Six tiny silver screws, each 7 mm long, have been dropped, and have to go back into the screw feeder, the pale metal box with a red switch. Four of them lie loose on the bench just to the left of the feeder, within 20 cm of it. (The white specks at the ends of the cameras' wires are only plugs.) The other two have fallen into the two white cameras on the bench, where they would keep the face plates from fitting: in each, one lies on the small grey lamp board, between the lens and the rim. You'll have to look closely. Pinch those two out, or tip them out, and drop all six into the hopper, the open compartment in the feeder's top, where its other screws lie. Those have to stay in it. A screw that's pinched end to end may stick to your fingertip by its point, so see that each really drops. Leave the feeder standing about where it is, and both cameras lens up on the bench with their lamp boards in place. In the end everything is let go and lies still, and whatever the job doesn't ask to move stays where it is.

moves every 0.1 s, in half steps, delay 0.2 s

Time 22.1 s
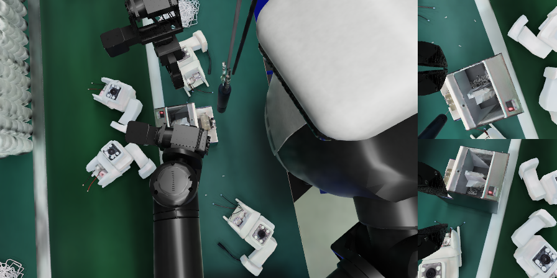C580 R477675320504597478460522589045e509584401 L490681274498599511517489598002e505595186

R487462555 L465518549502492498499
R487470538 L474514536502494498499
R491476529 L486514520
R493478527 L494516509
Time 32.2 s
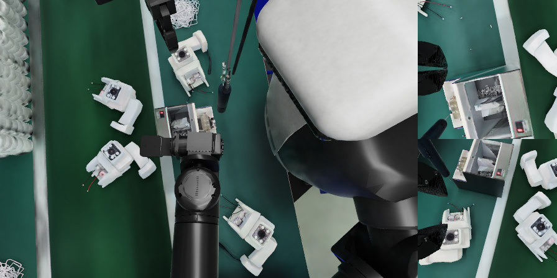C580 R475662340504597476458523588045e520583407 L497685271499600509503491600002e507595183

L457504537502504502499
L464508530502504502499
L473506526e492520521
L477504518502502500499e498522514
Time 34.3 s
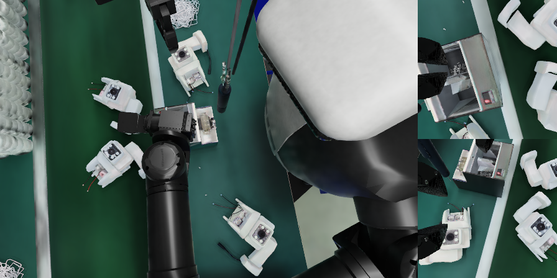C580 R475662340504597476458523588045e520583407 L483690284498599513509487599011e502602196

hold
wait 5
L501480492
L505460485500498500500
L511466461498492500500
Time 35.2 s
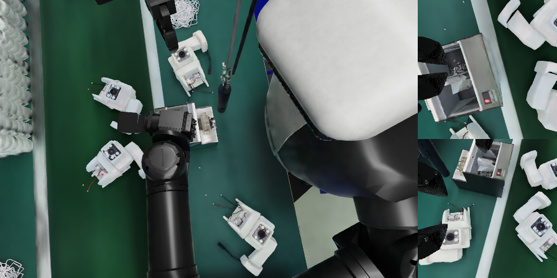C580 R475662340504597476458523588045e520583407 L483689284498599513509487599011e502602195

L518482440496488499500
L520492441496490499500
L522506441496490499500
L523520437496488497500
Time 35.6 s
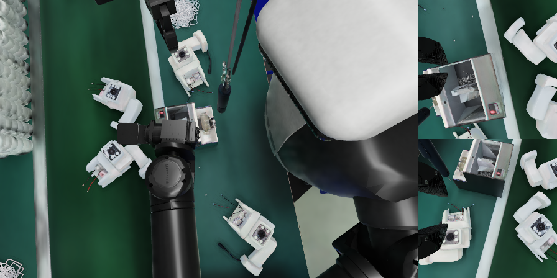C580 R475662340504597476458523588045e520583407 L485684277497599511504489599011e505599189

L525526435496488497500
L525536439496488497500
L526544444496488497500
L526546446496488497500e527502470
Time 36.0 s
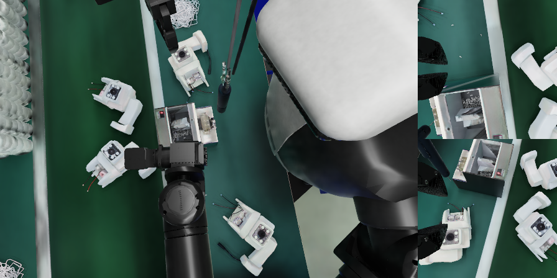C580 R475662340504597476458523588045e520583407 L489686265497600509497491600011e511599179

L525548449496488497500e527502474
L521550447494488497500
L523552449494488497500
L523554449496488497500
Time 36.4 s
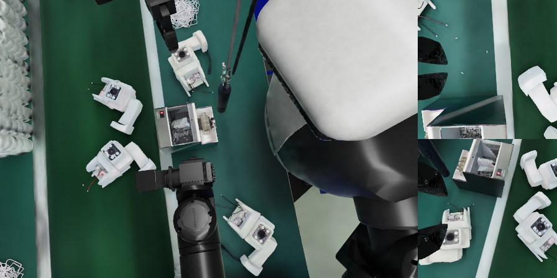C580 R475662340504597476458523588045e520583407 L494695253498600505487494599011e518601172

L525554449496488497500
L523554449494488497500
L519554461496488497500
L513552472496490497500
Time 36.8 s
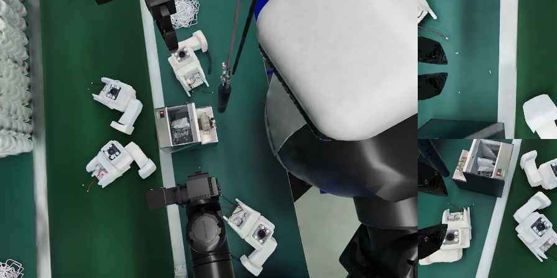C580 R475662340504597476458523588045e520583407 L498705243498600502479498598011e524604168

L512546478496492497500
L507538485498494498500
L506530489
L503524492
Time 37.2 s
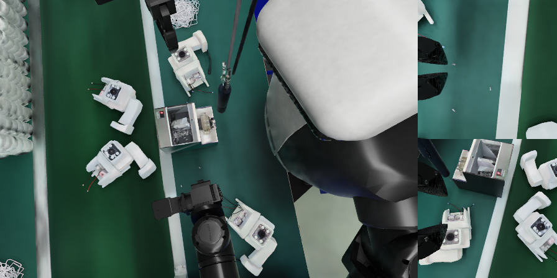C580 R475662340504597476458523588045e520583407 L500715237500600500473500596011e526607167

L505522497
L504520499
L504516499
L502514498
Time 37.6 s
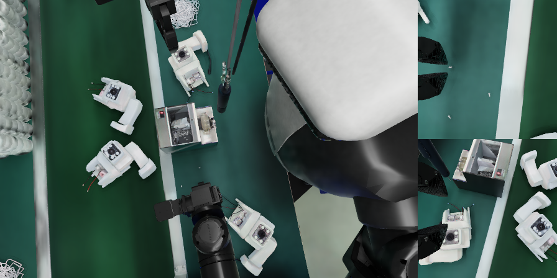C580 R475662340504597476458523588045e520583407 L500719236500600500472500596011e526609167

L502514498
L502514498
L502514498
L502510500
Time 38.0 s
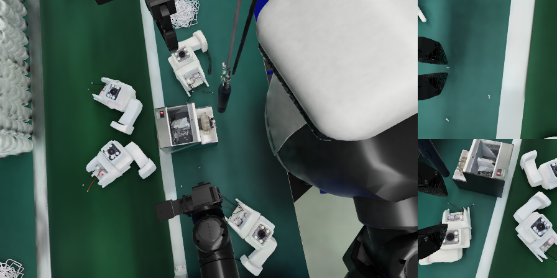C580 R475662340504597476458523588045e520583407 L501721236500600500472500596011e526609168

L504506501
L502504500
hold
hold
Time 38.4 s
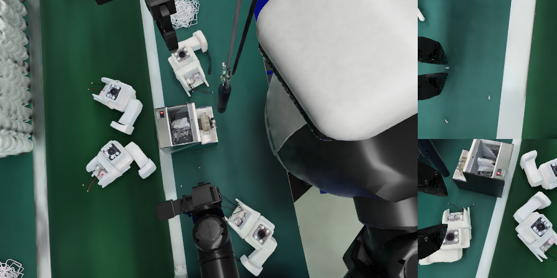C580 R475662340504597476458523588045e520583407 L501722236500600500472500596011e526610168

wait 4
L502504500
L502508498
L500510498
L500510498
L500510500
L500508500
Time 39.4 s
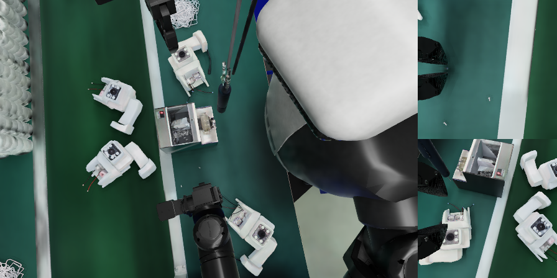C580 R475662340504597476458523588045e520583407 L501724235500600500472500596011e526611169

L500504500500498500489
L500502500500498500489
L500502500500500500494
L500500498
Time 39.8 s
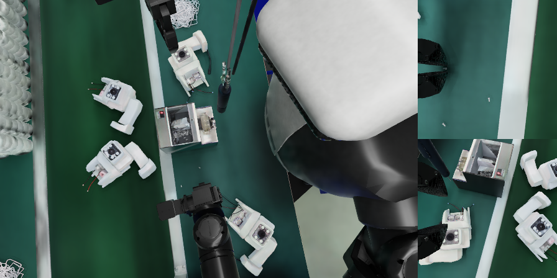C580 R475662340504597476458523588045e520583407 L501725235500600500472500596005e526611169

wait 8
L500476502
L500454502
L489424518504508503499
L482406531506516503499
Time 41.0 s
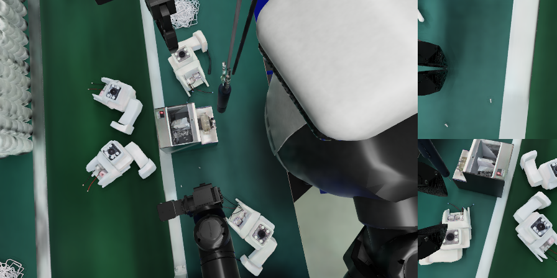C580 R475662340504597476458523588045e520583407 L502724235501600499472501596002e526611168

L472406554507520505499
L466414569507520505499
L468418580507520505499
L464420581507520505499
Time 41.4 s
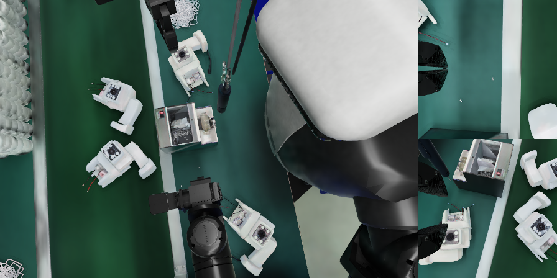C580 R475662340504597476458523588045e520583407 L499706242500600503483497598002e524603168

L465424583507522505499
L461426585507522505499
L464446579506518503499
L466464571503514505499
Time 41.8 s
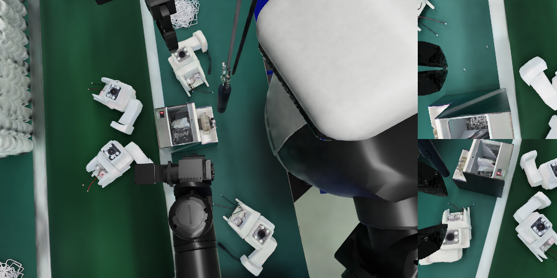C580 R475662340504597476458523588045e520583407 L494692256499600507495493600002e515598174

L472474568504512503499
L475486565506512503499
L476498557504512503499
L482504546504510501499
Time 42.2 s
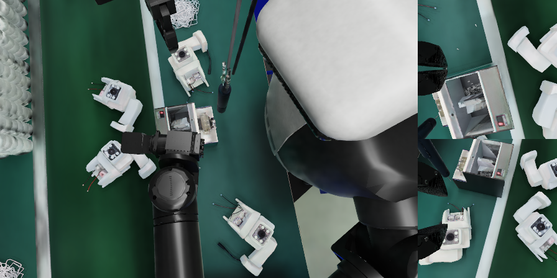C580 R475662340504597476458523588045e520583407 L488684271498599510507490599002e507596184

L487504540504506501499
L489504529502504500499
L494508521
L496512513
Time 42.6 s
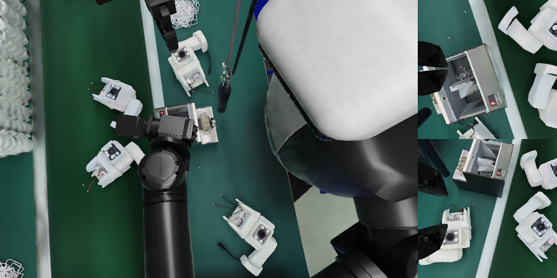C580 R475662340504597476458523588045e520583407 L484685280498599513514488598002e502596192

L498514510e501522506
L501512508e501524504
L501510508
L499508508
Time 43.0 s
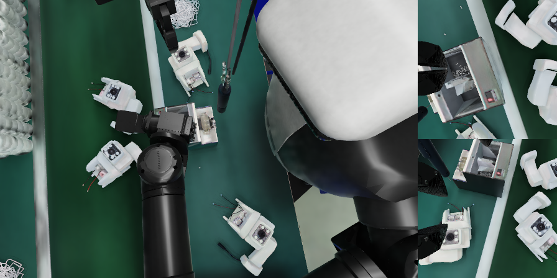C580 R475662340504597476458523588045e520583407 L483687282498599513515488598002e501598195

L499508508
L501508508
L501506506
L501502504
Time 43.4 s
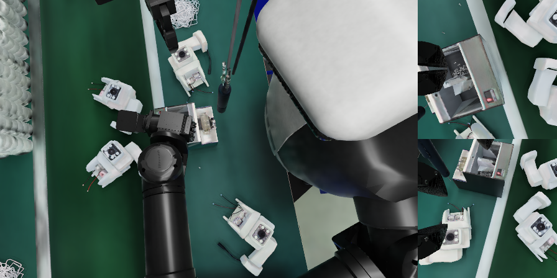C580 R475662340504597476458523588045e520583407 L483689283498599513515487598002e501600195

L501500504
L501500504
L501500504
L501500504
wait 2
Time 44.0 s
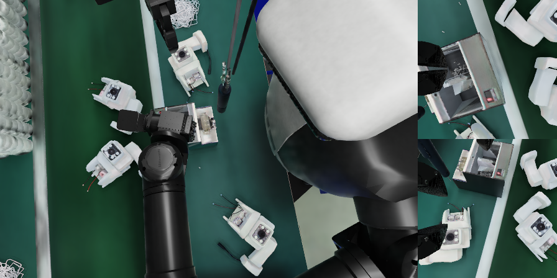C580 R475662340504597476458523588045e520583407 L483689283498599513515487598002e501601196

hold
L498500502500500502514
L498500500500500502511
L502500500500502500508
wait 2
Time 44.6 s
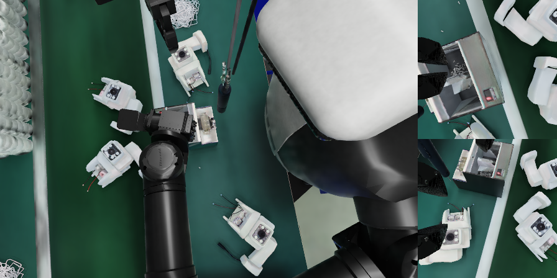C580 R475662340504597476458523588045e520583407 L483689284497599513515487598011e501601196

hold
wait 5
L503480492
L507462485498504500500
L515466462498510500500
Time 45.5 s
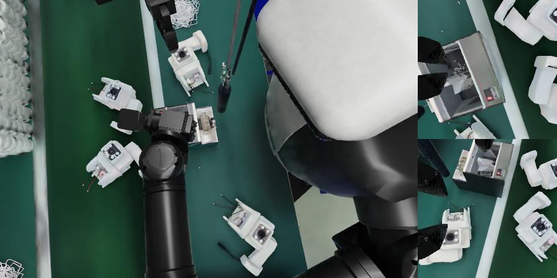C580 R475662340504597476458523588045e520583407 L483689284498599513516487598012e501600195

L524480443496514501500
L524490443496512501500
L526508446496514501500
L528524442494516501500
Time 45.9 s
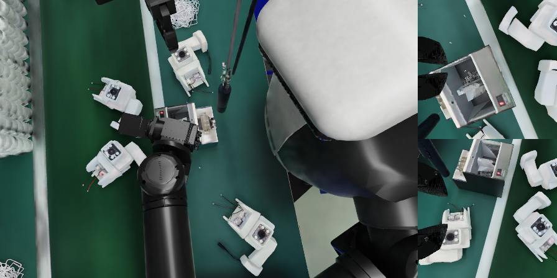C580 R475662340504597476458523588045e520583407 L486684277498599512522489597012e503597190

L530530442494514499500
L523544459494514499500
L518560469494516499500
L519564475494514497500
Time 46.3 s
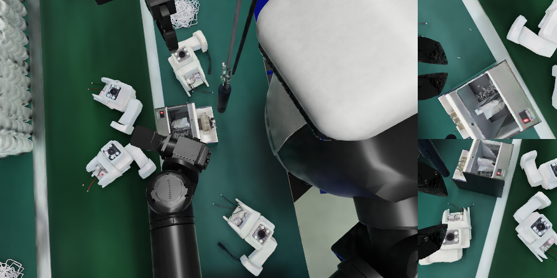C580 R475662340504597476458523588045e520583407 L491688265498600508534493594012e507596184

L514566480494514497500
L510570488494516499500
L510568490494514499500
L509564493496514499500
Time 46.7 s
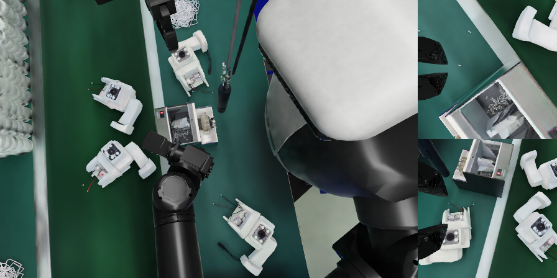C580 R475662340504597476458523588045e520583407 L493701261499600504545497589012e507601185

L505556497496512499500
L507546497496508497500
L504536499496506497500
L504528499496506499500
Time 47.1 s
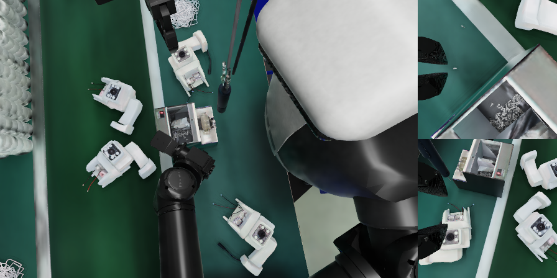C580 R475662340504597476458523588045e520583407 L494712260499600501553499585012e506605189

L504522501
L504520501
L502516498
L502514500
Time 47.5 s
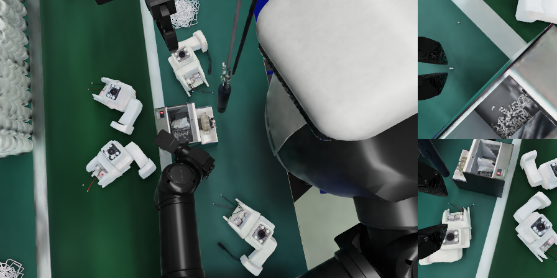C580 R475662340504597476458523588045e520583407 L494718259499600499556501583012e505608193

L502512500
L502512500
L502512500
L502510500
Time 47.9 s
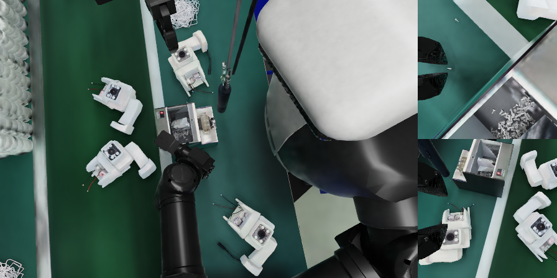C580 R475662340504597476458523588045e520583407 L494721259499600499556501583012e505609194

L502506500
hold
hold
hold
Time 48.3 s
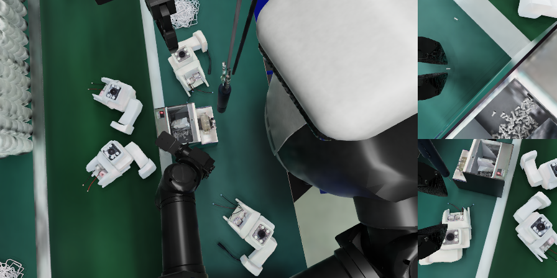C580 R475662340504597476458523588045e520583407 L495722259500600499556501583012e505610194

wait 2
L500506502
L500510502
L502510500
L500510500
L500510500
L500508500
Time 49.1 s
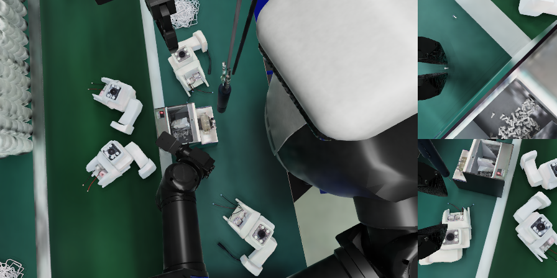C580 R475662340504597476458523588045e520583407 L495724259500600499556501583012e505611194

L502504500500500500489
L502502500500500500489
L504502501500500498494
L504502501
